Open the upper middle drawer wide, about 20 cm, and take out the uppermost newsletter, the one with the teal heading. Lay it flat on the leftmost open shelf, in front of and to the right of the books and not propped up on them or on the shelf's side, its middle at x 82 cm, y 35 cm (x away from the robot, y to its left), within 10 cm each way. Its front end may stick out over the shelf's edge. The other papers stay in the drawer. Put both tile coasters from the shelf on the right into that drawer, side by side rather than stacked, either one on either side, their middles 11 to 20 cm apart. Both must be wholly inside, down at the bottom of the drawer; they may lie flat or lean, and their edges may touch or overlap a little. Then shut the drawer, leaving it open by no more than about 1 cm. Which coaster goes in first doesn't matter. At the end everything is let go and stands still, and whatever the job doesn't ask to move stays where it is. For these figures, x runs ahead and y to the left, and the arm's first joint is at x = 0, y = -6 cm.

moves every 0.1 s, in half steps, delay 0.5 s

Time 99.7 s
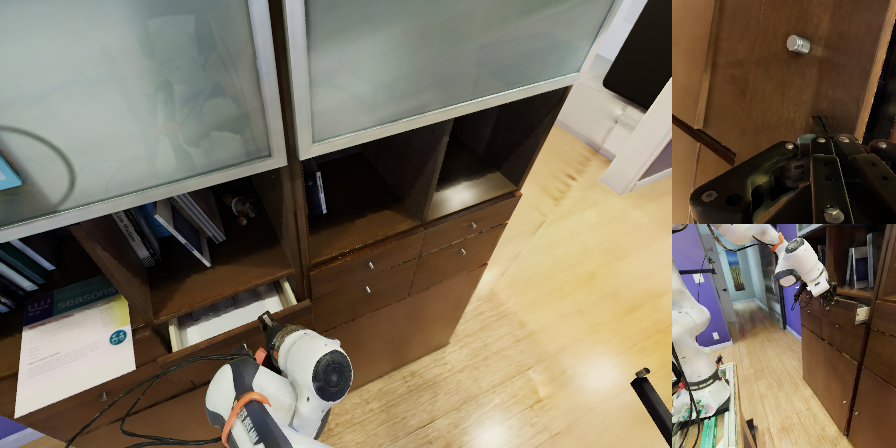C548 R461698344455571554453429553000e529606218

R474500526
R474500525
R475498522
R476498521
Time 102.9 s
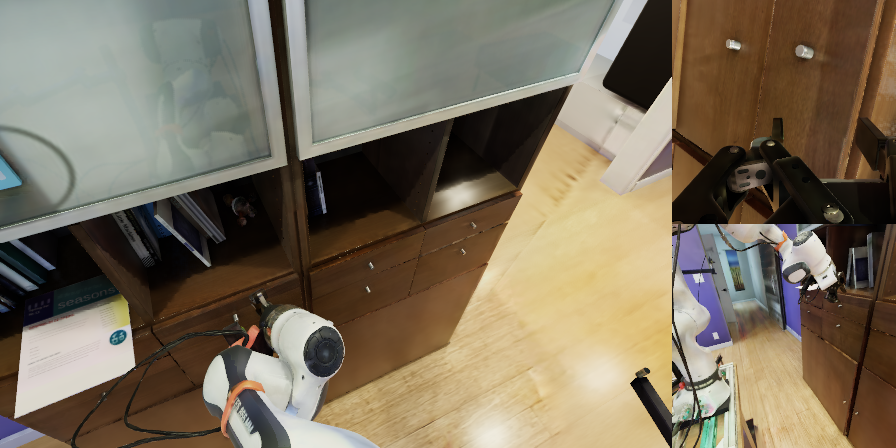C548 R458691351454569556456427553060e530607221

R513494455497496497500
R511496460497496497500
R508500464495496498500
R506502469495496498500
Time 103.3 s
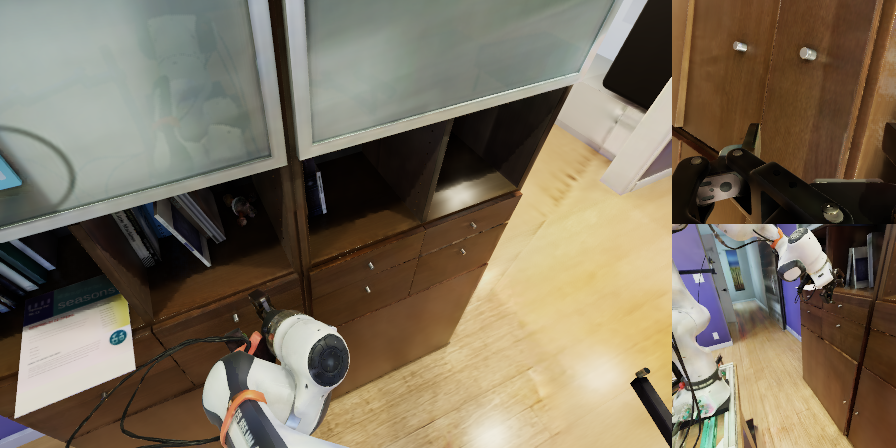C548 R459690347454569556457427553087e530606216

R505504472495496498500
R506504473495496498500
R506506473495496498500
R506502478
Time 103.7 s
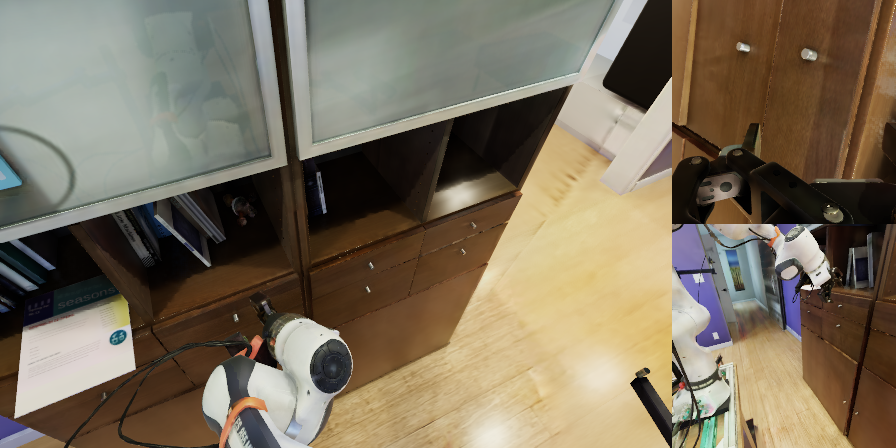C548 R460688345454568556456427553087e530605213

R504500483
R500500491
hold
hold
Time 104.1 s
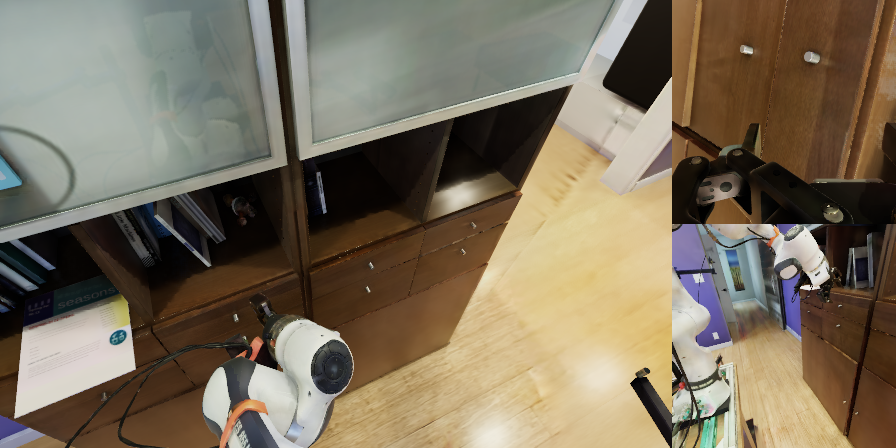C548 R461688344454569555456428553087e530605212

hold
R500500504
R497500503
R497500503
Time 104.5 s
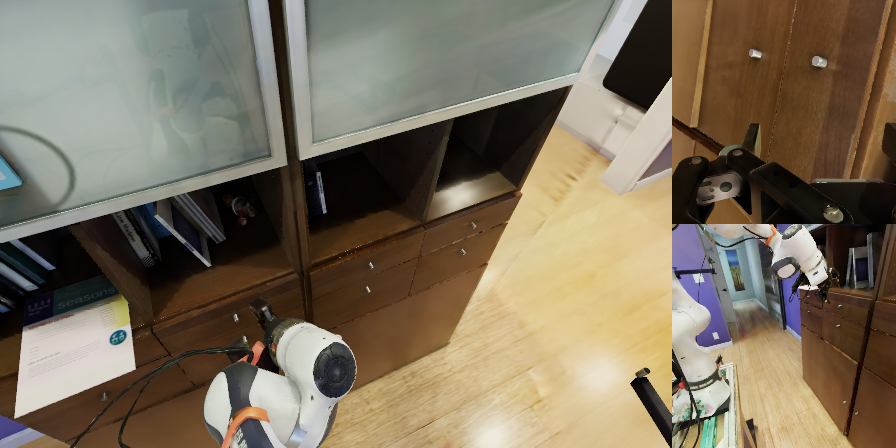C548 R461688341454570554455429554087e530604209

R497500503
R497500503
R497500503
R497500503
R497500503
R497500503
R497500503
R497500503
R497500503
R497498503
R497498503
R497498503
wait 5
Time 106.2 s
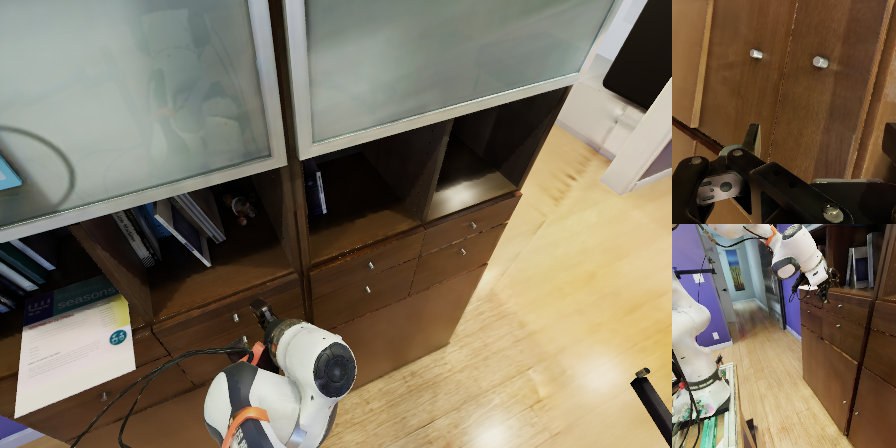C548 R461689341454570554455429554087e530604209

hold
hold
hold
hold
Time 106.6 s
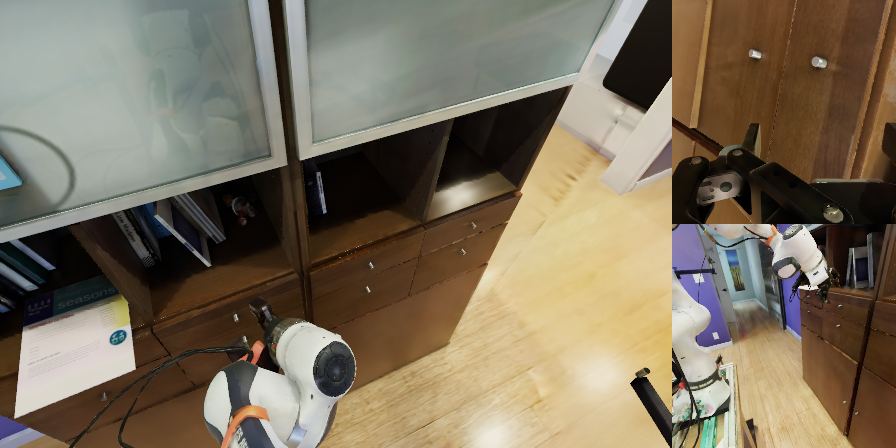C548 R461689342453570554455429554087e530604209

hold
hold
hold
hold
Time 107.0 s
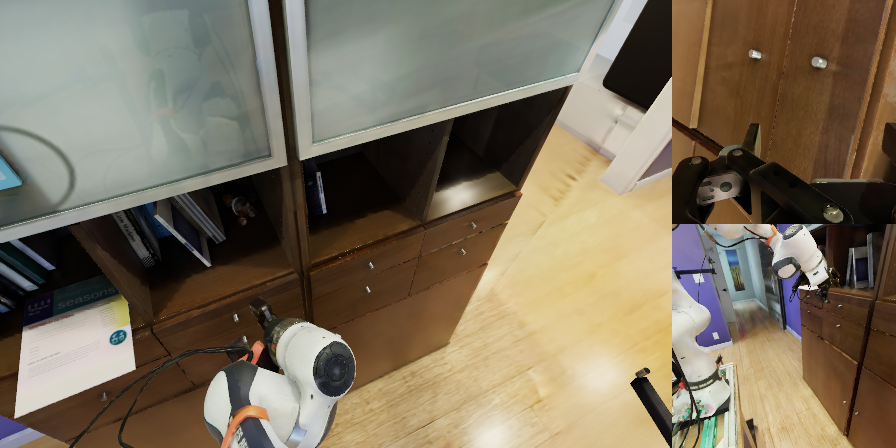C548 R461689342453570554455429554087e530604209

hold
hold
hold
hold
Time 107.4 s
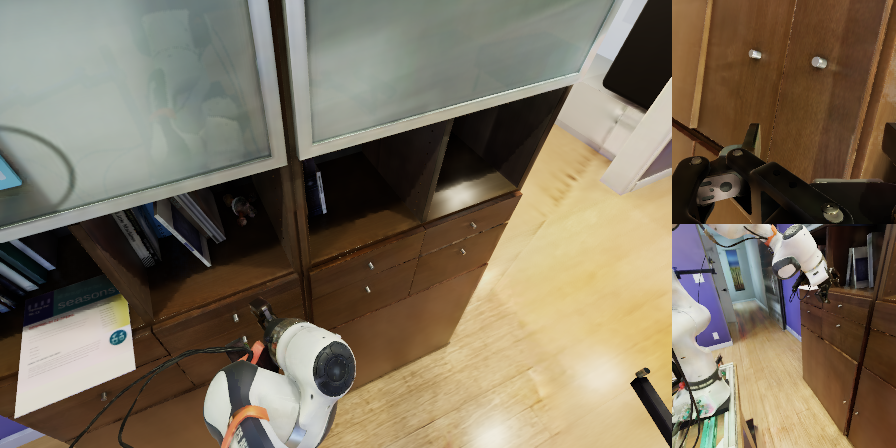C548 R461689342453570554455429554087e530604209

done
